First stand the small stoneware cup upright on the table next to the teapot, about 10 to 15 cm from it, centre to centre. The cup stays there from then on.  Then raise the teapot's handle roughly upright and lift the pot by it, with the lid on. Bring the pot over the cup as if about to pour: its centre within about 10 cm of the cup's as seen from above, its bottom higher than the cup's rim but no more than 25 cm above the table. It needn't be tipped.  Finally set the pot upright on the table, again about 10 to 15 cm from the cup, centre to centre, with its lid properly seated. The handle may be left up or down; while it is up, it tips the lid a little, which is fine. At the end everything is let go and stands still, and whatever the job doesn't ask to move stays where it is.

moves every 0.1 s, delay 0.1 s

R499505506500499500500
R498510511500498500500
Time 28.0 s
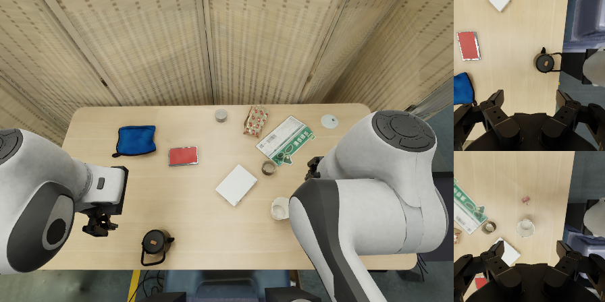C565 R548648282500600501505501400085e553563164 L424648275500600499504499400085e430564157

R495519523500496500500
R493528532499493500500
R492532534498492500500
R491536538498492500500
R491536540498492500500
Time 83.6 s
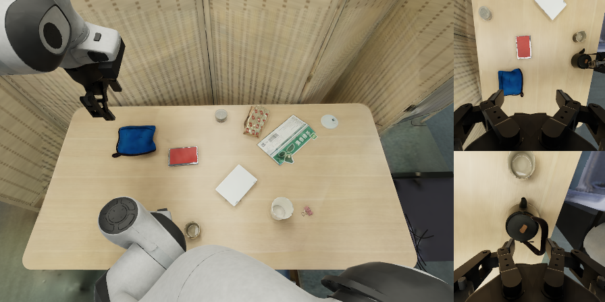C565 R431691258483598494522498402051e526562219 L422623336500600499503499400085e426558216

R500483500
R500467501
R500453501
R501443501
R503439501
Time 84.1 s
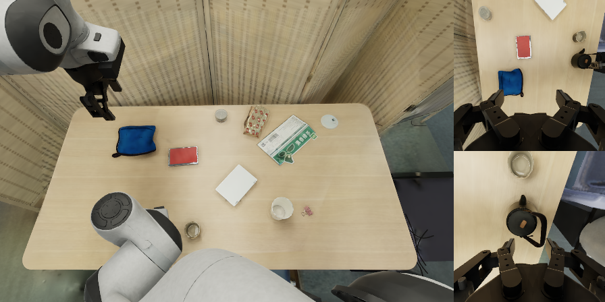C565 R430684258483598492522496403051e528561216 L422623336500600499503499400085e426558216

R505447501
R506457501
R506474502
R506487503
R506495504
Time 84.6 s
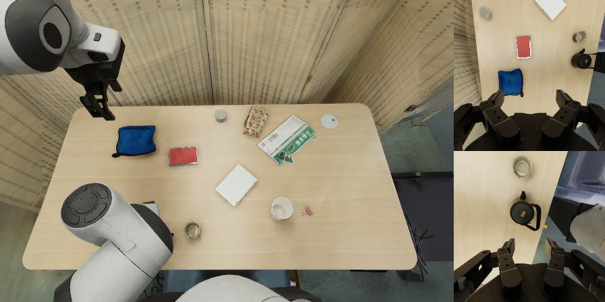C565 R429668257482598493523497403051e534558209 L422623336500600499503499400085e426558216

R505498504
R505498504
R504498504
R504498503
R503498501
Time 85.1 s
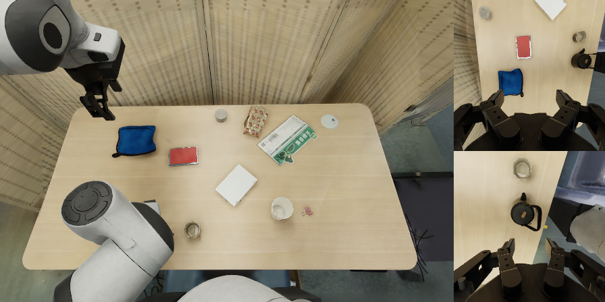C565 R430667258482598493522497402051e535557208 L422623336500600499503499400085e426558216

R502498500
hold
hold
hold
R501502499
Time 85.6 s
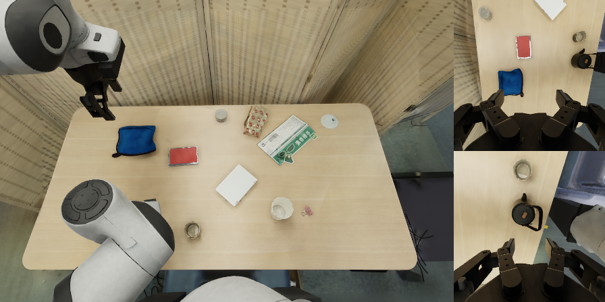C565 R430666259482598493522497402051e535557208 L422623336500600499503499400085e426558216

R501502499
hold
hold
hold
hold
hold
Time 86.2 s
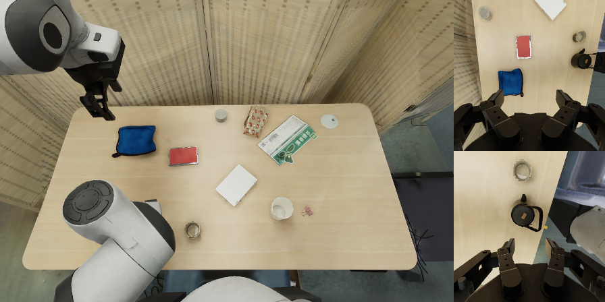C565 R431667258483598493522497402051e535557208 L422623336500600499503499400085e426558216

hold
hold
hold
hold
hold
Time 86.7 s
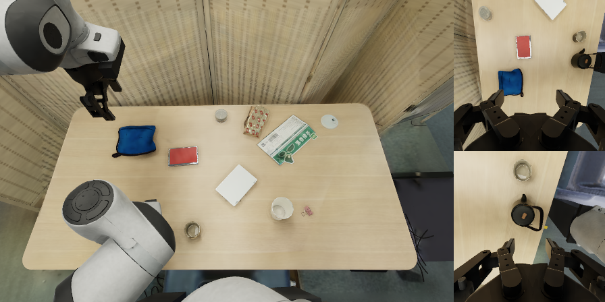C565 R431667258483598493522497402051e535557208 L422623336500600499503499400085e426558216

hold
hold
hold
hold
hold
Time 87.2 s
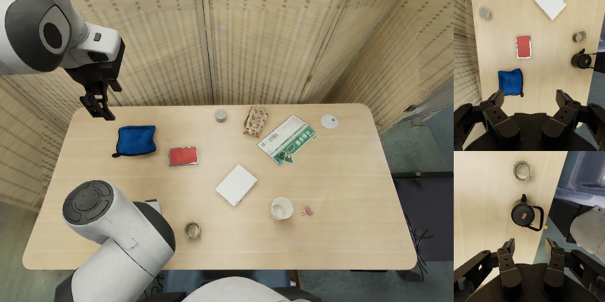C565 R431667258483598493522497402051e535557208 L422623336500600499503499400085e426558216

hold
hold
hold
hold
hold
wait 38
done
